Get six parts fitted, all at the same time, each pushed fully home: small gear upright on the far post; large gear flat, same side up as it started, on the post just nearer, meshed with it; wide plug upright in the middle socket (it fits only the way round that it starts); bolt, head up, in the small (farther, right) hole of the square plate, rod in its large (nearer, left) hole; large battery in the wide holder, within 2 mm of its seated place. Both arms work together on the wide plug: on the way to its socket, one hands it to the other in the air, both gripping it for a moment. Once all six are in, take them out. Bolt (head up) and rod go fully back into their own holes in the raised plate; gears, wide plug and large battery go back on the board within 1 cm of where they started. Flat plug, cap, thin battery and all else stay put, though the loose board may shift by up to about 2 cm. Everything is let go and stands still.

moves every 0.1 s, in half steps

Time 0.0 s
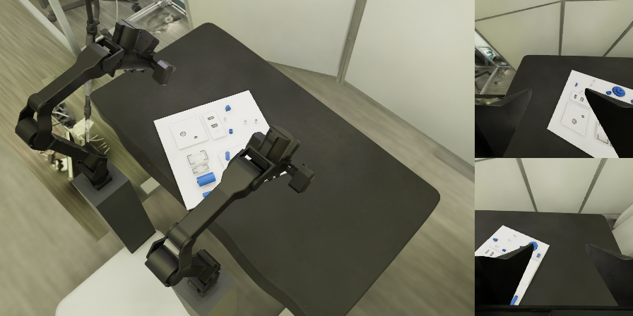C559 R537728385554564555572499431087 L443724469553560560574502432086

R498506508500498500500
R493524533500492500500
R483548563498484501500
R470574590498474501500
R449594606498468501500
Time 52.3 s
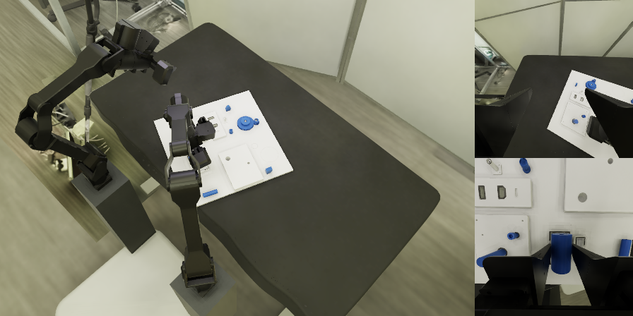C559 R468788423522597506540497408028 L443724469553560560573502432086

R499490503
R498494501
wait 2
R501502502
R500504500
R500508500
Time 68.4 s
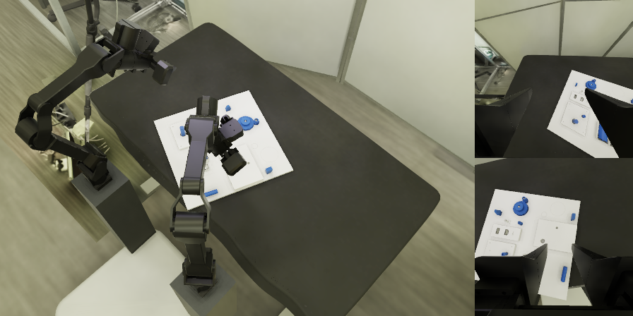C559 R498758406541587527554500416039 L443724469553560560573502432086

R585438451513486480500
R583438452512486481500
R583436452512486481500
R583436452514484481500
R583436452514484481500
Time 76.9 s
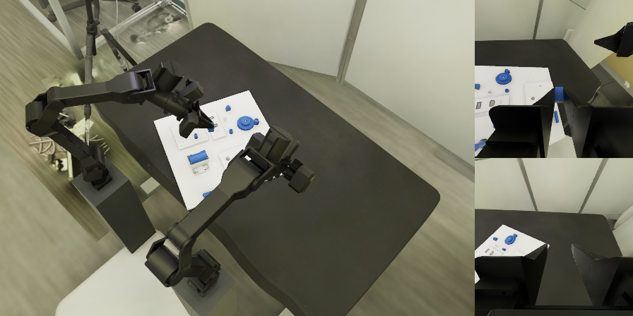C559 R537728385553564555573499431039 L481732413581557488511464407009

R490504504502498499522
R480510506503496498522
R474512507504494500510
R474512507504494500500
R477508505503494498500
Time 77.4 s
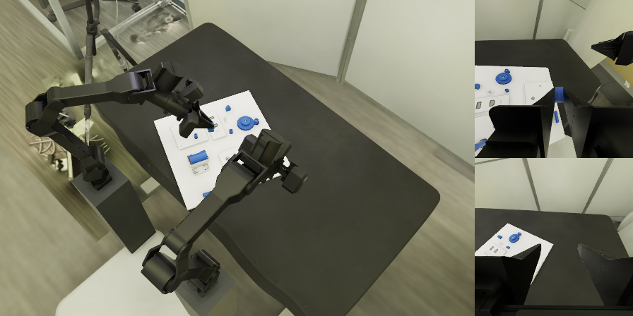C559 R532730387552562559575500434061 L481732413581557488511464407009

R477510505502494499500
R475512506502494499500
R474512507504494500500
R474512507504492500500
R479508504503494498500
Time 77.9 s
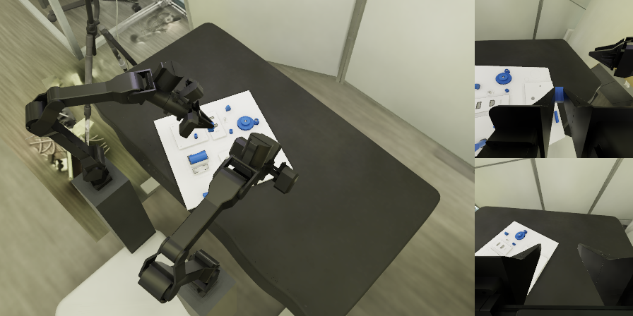C559 R525733389549560563579501438061 L481732413581557488511464407009

R477508505503494498500
R475510506503494498500
R474510507504494500500
R472510508506492498500
R472510508506492498500
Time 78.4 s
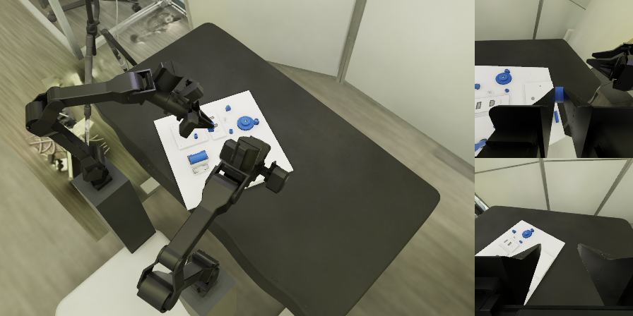C559 R519735391545557568583502444061 L481732413581557488511464407009

R472510508503492498500
R474508507503494498500
R475508506504494500500
R474510507506492498500
R474510507505492497500
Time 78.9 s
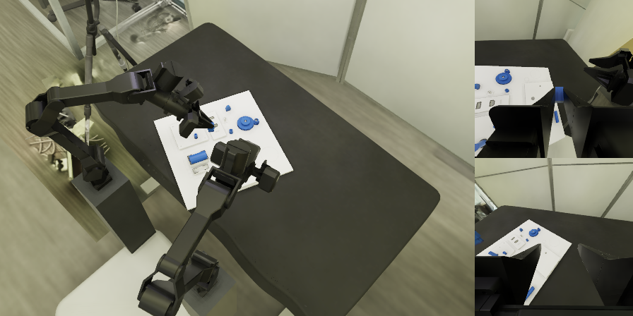C559 R512737393542553574586503449061 L481732413581557488511464407009

R472508508505492497500
R472510508506490498500
R475510509506490498500
R475510509506492498500
R477508508503492498500
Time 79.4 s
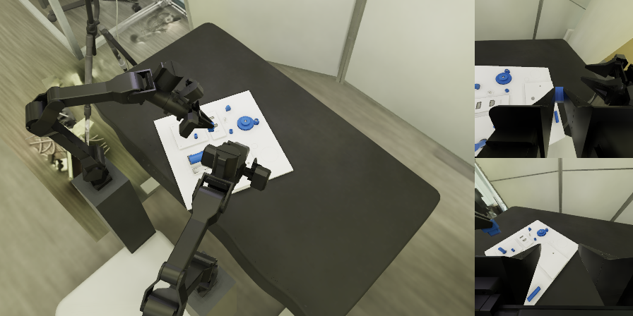C559 R505739395536549579590503457061 L481732413581557488511464407009

R477508508503492498500
R475506509506490498500
R470508509508490497500
R473508510508490497500
R473508510508490497500
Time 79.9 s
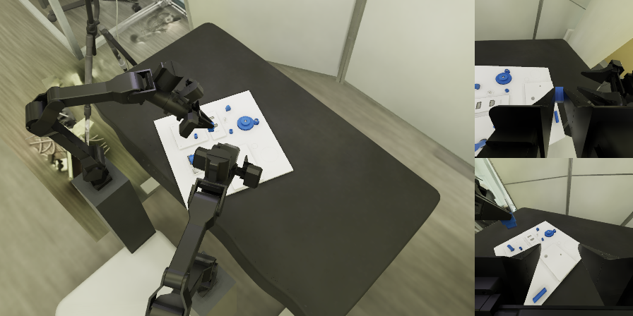C559 R498741398531545584593504464061 L481732413581557488511464407009

R479508508506492498500
R489504505
hold
hold
hold
hold
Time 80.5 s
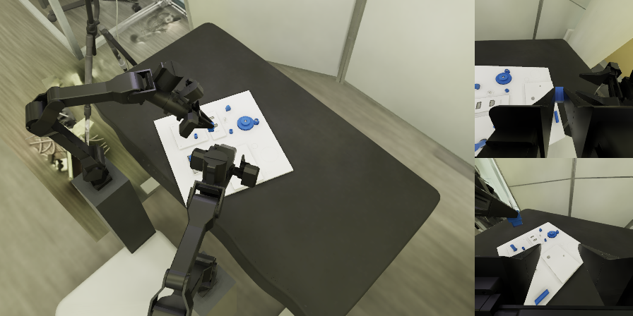C559 R496742399529542586594504467061 L481732413581557488511464407009

R488504503503492498485
R475506506507484496485
R471508507511482495495
R478506507510486496506
R478508509510484496500
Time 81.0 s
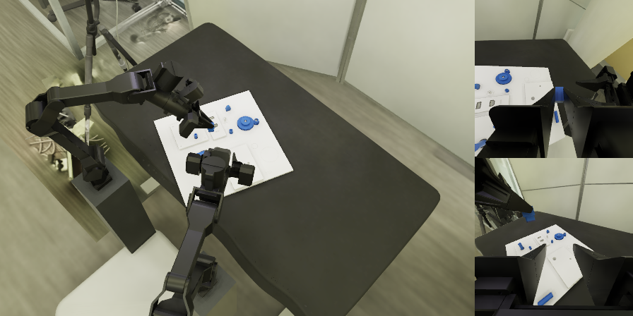C559 R490743400519535592598504478045 L481732413581557488511464407009

R476506511510482496500
R477506508511480495500
R483504506508486495500
R485502510507486496500
R486500511510486496500
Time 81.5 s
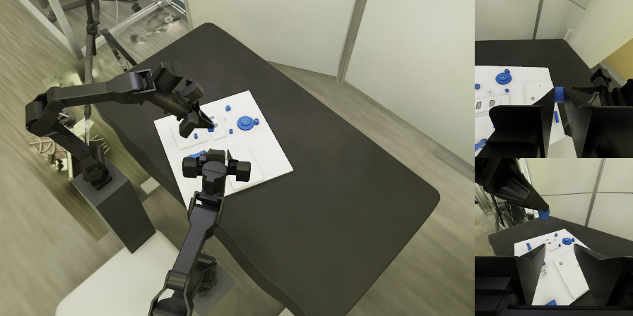C559 R485744402507527596600502492046 L481732413581557488511464407009

R486500509510484496500
R486502509508486497500
R492502505505490497500
R493500507505492497500
R494498509505492497500
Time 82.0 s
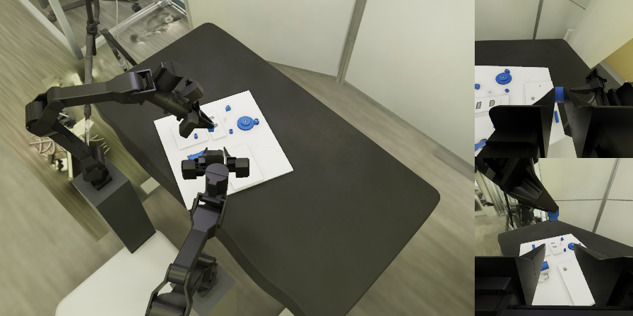C559 R482743404497521598600499503046 L481732413581557488511464407009

R494498509504492500500
R494500506503492498500
R494502506503492498500
R494500509503494498500
R496498505
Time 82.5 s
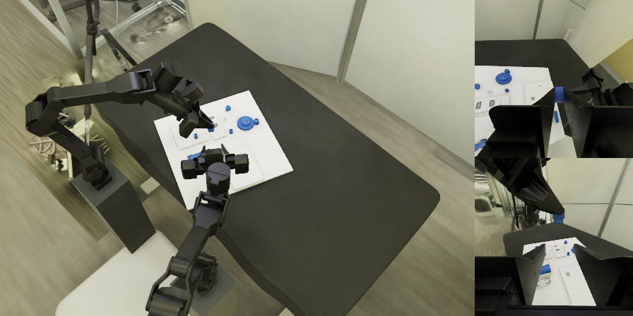C559 R480743406491518598600498509046 L481732413581557488511464407009

R499500506
R500498507
R498496508
R498494508
R496496509
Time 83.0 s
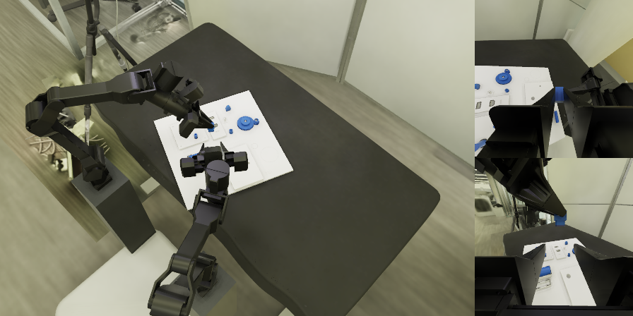C559 R480743407491518598600498509046 L481732413581557488511464407009

R499496510
R498498508
R500498504
hold
hold
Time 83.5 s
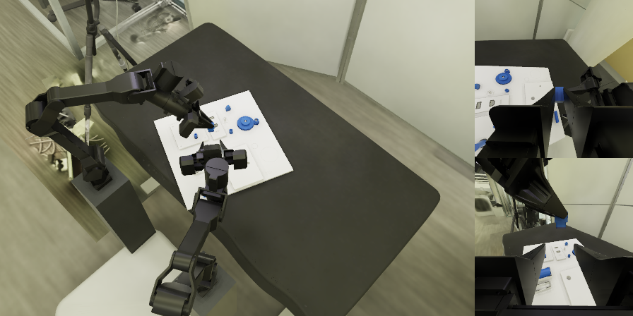C559 R479742409491518598600497509046 L481732413581557488511464407009

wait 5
R498490511501498502492
R494482520501498502492
R494478525
R496478524
R500484519
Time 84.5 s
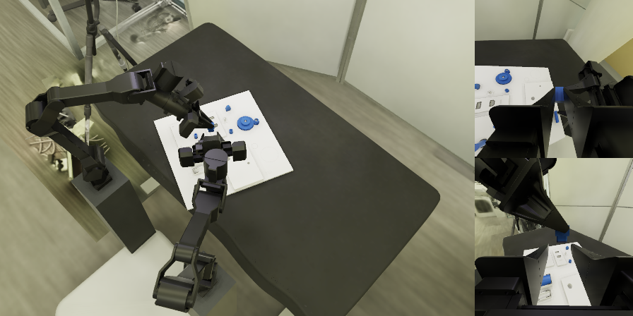C559 R479738414490517598599498510037 L481732413581557488511464407009

R500490514
R498494508
R499496506
R499498503500500500464
R500500500500500500464
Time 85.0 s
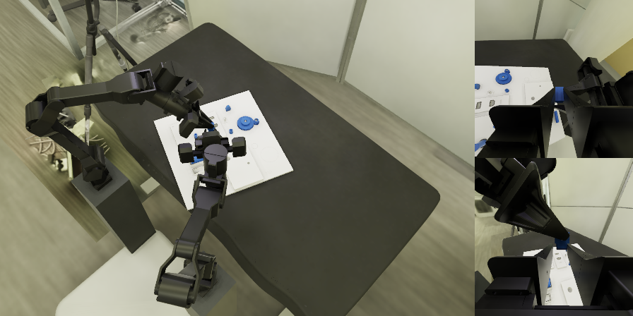C559 R479737416490517598599498510017 L481732413581557488511464407009

R499502498500500500479
R500502500500500500489
R498504501500500500489
R500502500500500500489
hold
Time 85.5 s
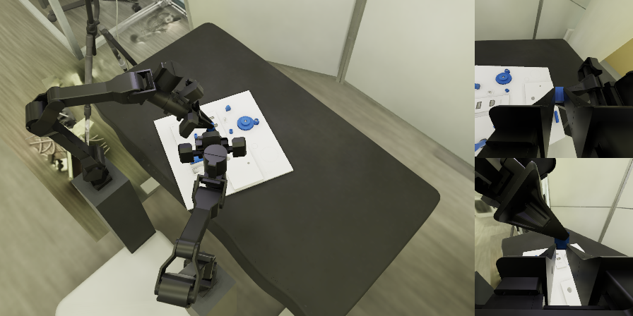C559 R479737416491517598599498510012 L481732413581557488511464407009

hold
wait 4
L500500500501500502518
L500498500500500500518
L500498500500500500516
hold
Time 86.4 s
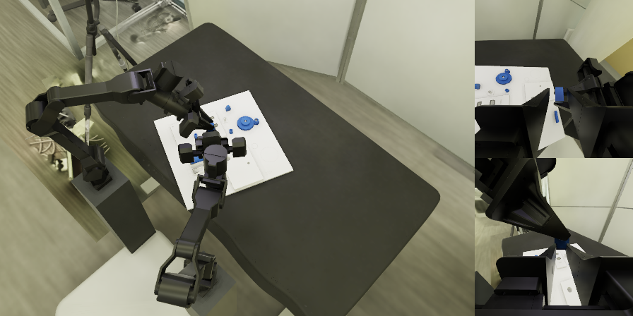C559 R479737416491517598599498510012 L481732413581557488512464407026

hold
hold
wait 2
L483490503
L467482507
L476484503
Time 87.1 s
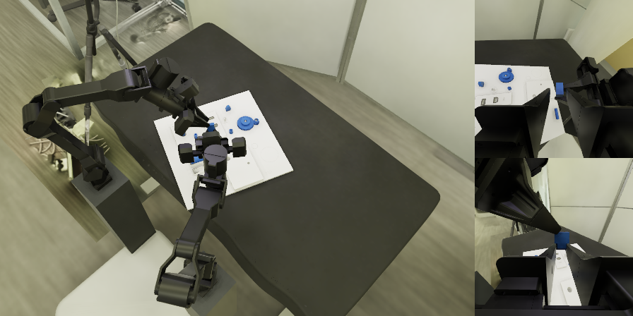C559 R479737416491517598599498510012 L478730414581557488512464407025

L493494500
hold
hold
R496498500
R493496500
R491494501
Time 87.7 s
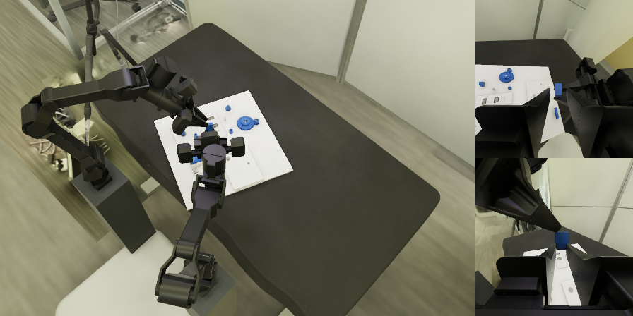C559 R477737416490517598599498510012 L477729414581557488511464407025

R494494502
R494492502
R494494502
R492494503
R494494502
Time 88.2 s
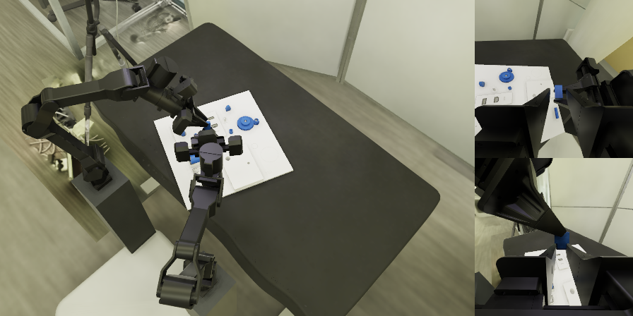C559 R476735416490517598599497510012 L477729414581557488511464407025

R494492502
R494494502
R491492501
R494494502
R498496501 L500500500500500500474
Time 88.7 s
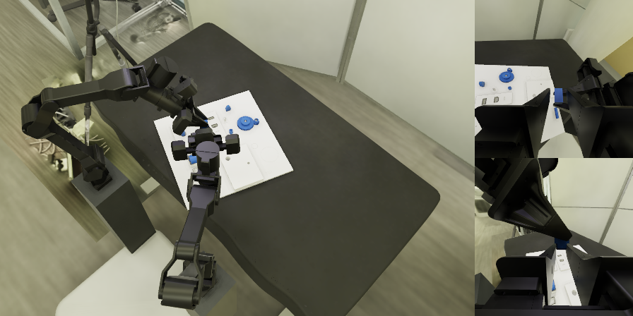C559 R474734416490517598599497510012 L477729414581557488511464407019

L500498500500500500474
L500500500500500500488
L501500502500500500491
L500500500500500500491
L500498500500500500491
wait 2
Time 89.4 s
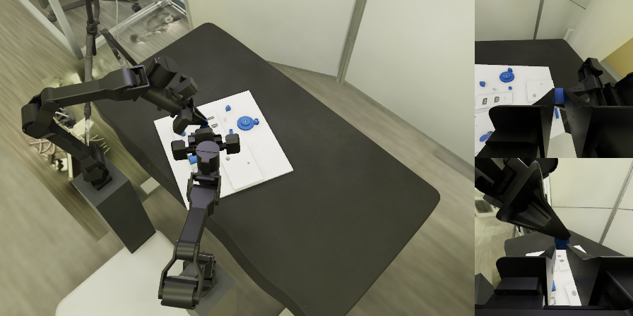C559 R474734416490517598599497510012 L477729414581557488512464407009

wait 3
R497500499499500498523
R500500500500500500523
R500500500500500500520
hold
hold
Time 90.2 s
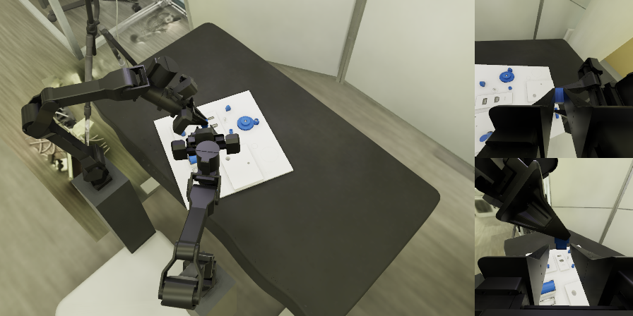C559 R474734416490517598599497510033 L477729414581557488512464407009

hold
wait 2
R502504489
R502506477
R503508472
R503506472
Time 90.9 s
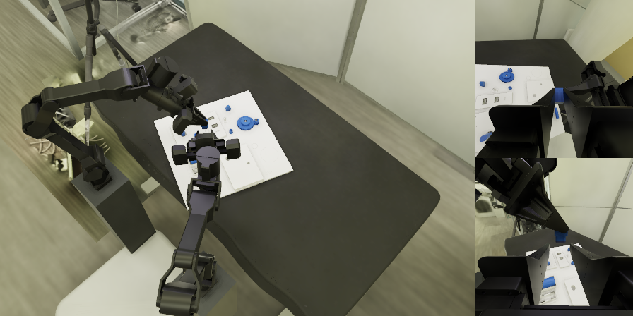C559 R475735412491517598600498510033 L477729414581557488512464407009

R503508472
R505490459
R506472449
R534456457492512503500
R565448471484524505500
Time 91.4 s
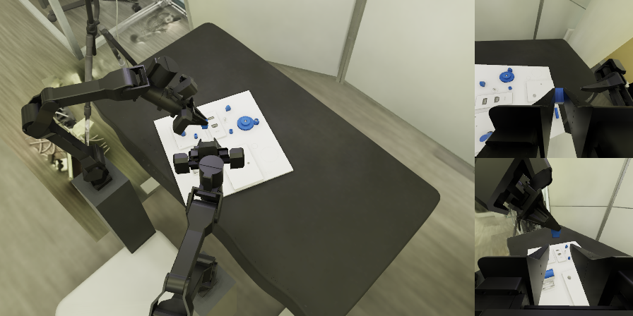C559 R480729403495520598600499505033 L477729414581557488512464407009

R579446476483530506500
R578446477483530506500
R576448478481530507500
R578446477481530507500
R578448477483530506500
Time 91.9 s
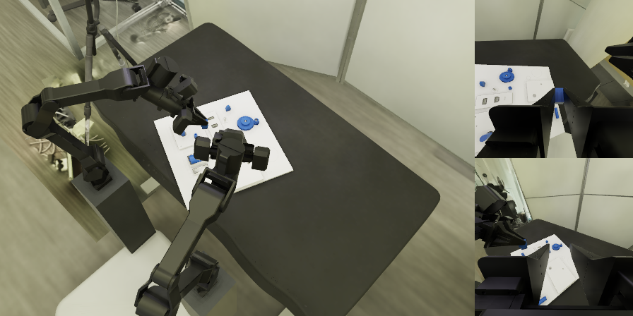C559 R500716397519536591598503478033 L477729414581557488512464407009

R577448475483530506500
R577448475483532506500
R578448474481532507500
R578448477481530507500
R577448475483530506500
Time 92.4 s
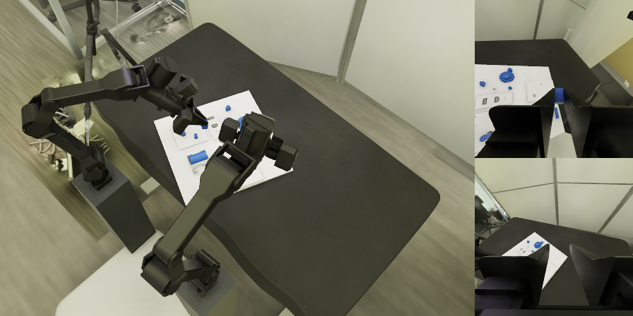C559 R521704391539551576588504453033 L477729414581557488512464407009

R545468486490518504500
R516490495497506502500
hold
hold
hold
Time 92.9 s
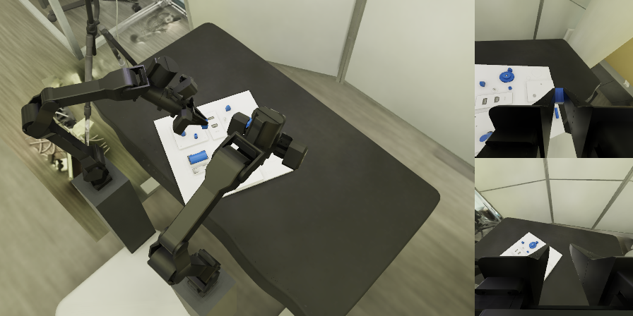C559 R525701389542554572585503448033 L477729414581557488512464407009

hold
L504510507503498501491
L518532529510494501491
L534566557520488506491
L541596580530486510491
L538620597535482514491
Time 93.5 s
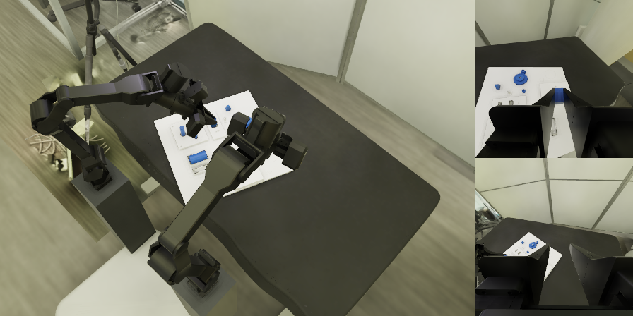C559 R525701389542554573585503448033 L484744426579561503520479404009

L528632608538480516491
L511638607541482519491
L493636601540482522491
L480626588536484522491
L472606572529486520491
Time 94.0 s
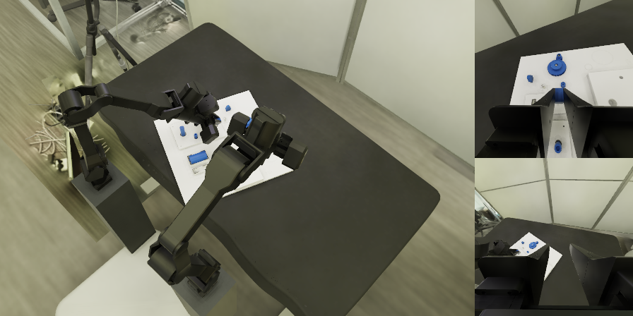C559 R525701389542554573585503448033 L483776451565568535534515407009

L470578554522490517491
L479546530514494510491
L490518514506496506491
L497504502
hold
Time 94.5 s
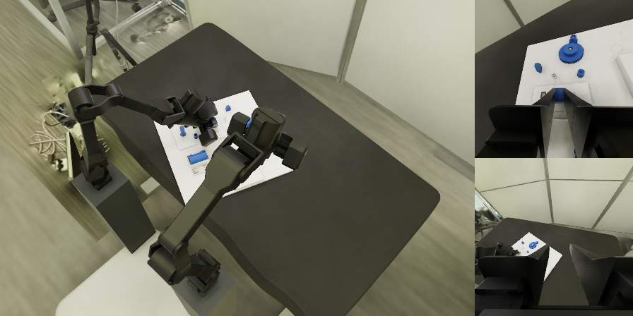C559 R525701389542554573585503448033 L479785456559569543536525410009

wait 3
L502504499
L504508500
L503510501
L503506501
L503506501
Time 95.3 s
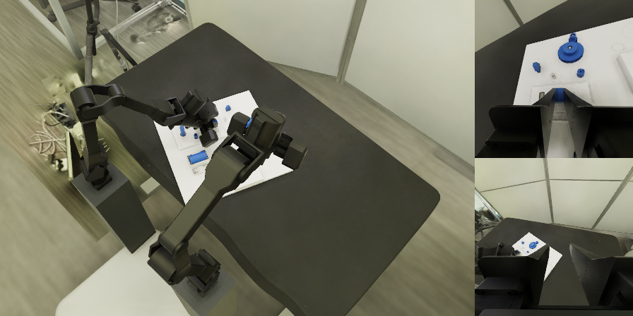C559 R525701389542554573585503448033 L480786456559569543536525410009

L501508502
L500508500
L499508498
L502506496
L504504495
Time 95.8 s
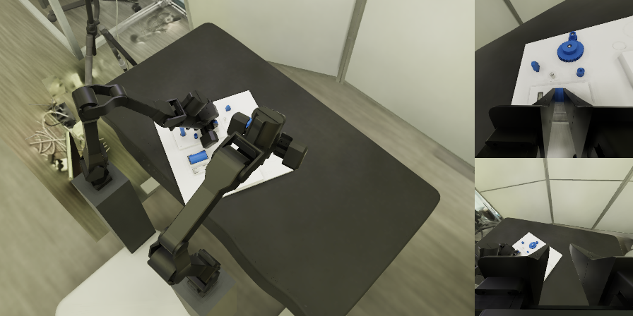C559 R525701389542554573585503448033 L480787456559568543536526410009

L504502495
L502502496497500499491
L502504496496500498491
L502504499492502491491
L498506501486502485491
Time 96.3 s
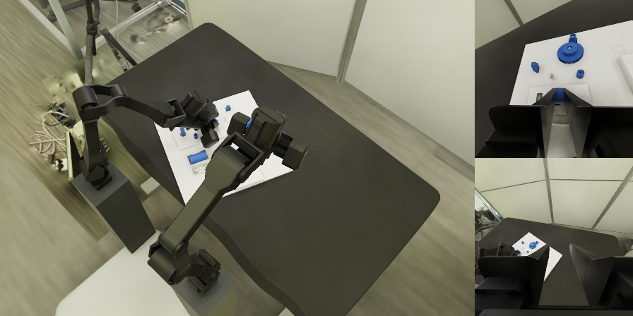C559 R525701389542554573585503448033 L481787456562567542538521410009

L497504502484502482491
L496504505484502482491
L497506502491502489491
L497506502490500492491
L498504504488500489491
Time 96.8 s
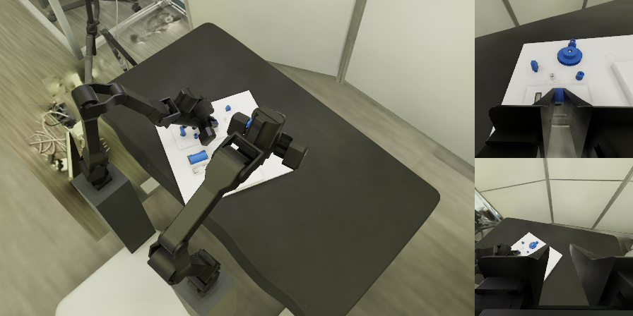C559 R525701389542554573585503448033 L480788457570563534539507408009

L497508502489500490491
L498508501494500494491
L497508499
L497508499
L499504498
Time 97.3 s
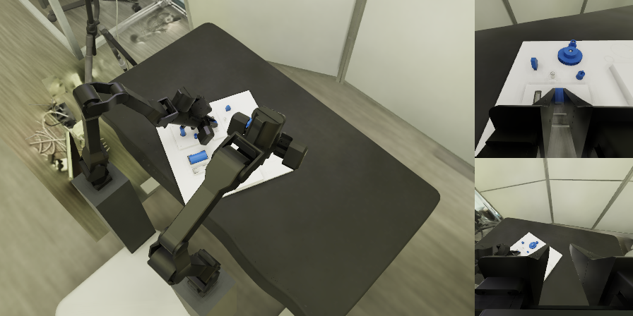C559 R525701389542554573585503448033 L480789457573561532539502408009

L497504499
hold
L497504499
L499504498
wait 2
L501498497500502500514
L503494498500500500512
L503480498500500500511
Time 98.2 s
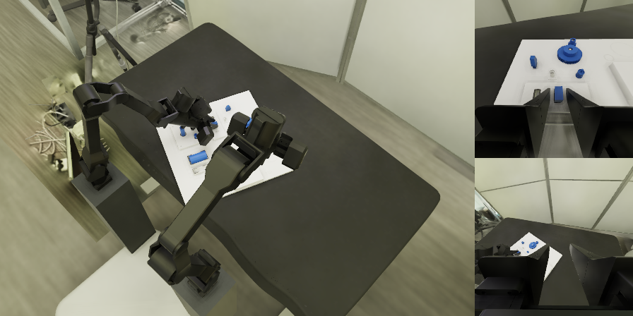C559 R525701389542554573585503448033 L480789457572562531539501408022

L502466499
L511460502500500500527
L518464503500500500527
L514476503500500500514
L506490501
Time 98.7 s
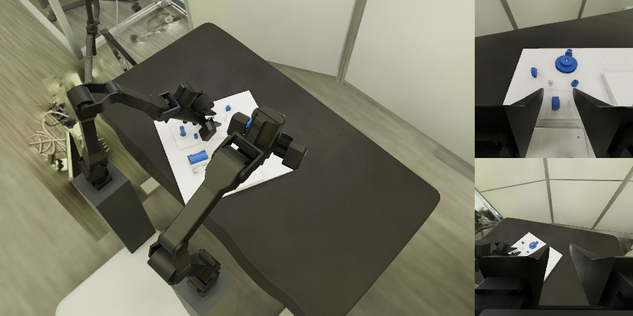C559 R525701389542554573585503448033 L482783457572563530538501408046

L501496502
L503496501
L503496501
L503496501
L501496502
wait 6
L512500504
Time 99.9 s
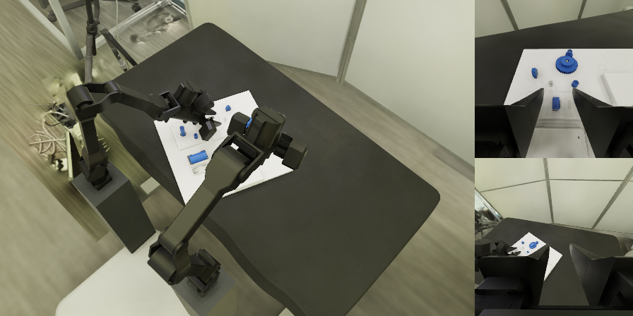C559 R525701389542554573585503448033 L482782457572562531538501408046

L541500509498498501500
L576500516498496504500
L598506513497496507500
L602512511497496507500
L587514507497496507500
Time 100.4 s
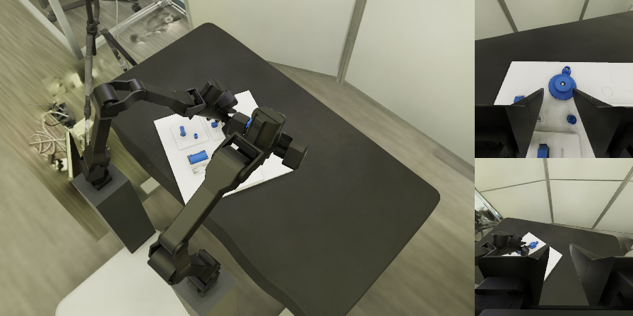C559 R525701389542554573585503448033 L502784460569566531541501409046

L558512501
L522506501
L503502501
hold
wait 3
L500512500
